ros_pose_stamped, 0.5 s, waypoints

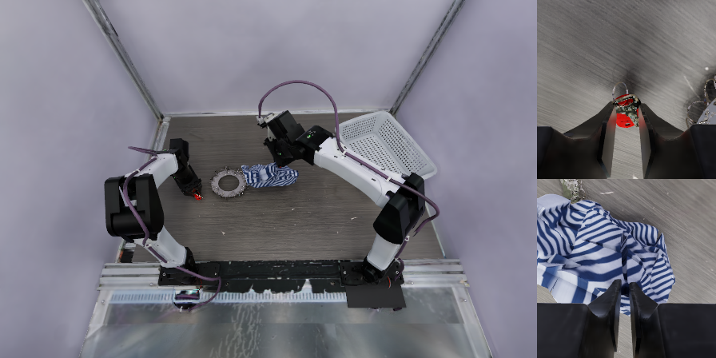R 337 1 196, 52 35 -78, 57 -82 1, 9. L 303 327 32, 17 11 -98, 56 -83 0, 22. Camera -113 15 856, 49 2 -87, 0 -100 -3
right_pose: {position: {x: 0.3375, y: 0.0010, z: 0.1959}, orientation: {x: -0.900, y: -0.281, z: -0.319, w: 0.096}}
right_gripper: {position: 0.0092}
left_pose: {position: {x: 0.3028, y: 0.3271, z: 0.0316}, orientation: {x: -0.951, y: -0.294, z: -0.096, w: 0.028}}
left_gripper: {position: 0.0217}

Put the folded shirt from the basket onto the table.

right_pose: {position: {x: 0.3421, y: -0.0433, z: 0.1267}, orientation: {x: -0.916, y: -0.293, z: -0.261, w: 0.080}}
right_gripper: {position: 0.0000}
left_pose: {position: {x: 0.3033, y: 0.3272, z: 0.0198}, orientation: {x: -0.950, y: -0.295, z: -0.097, w: 0.028}}
left_gripper: {position: 0.0000}
